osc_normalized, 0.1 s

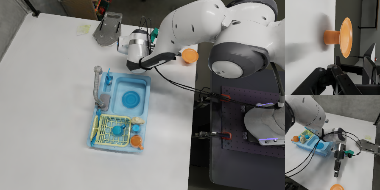R 393 -326 96, -89 -22 -41, -42 -1 91, 45. Camera 513 174 829, 5 -31 -95, -99 -15 0

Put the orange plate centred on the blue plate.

[-0.002, -0.016, -0.009, 0.013, 0.021, 0.009, -0.05]
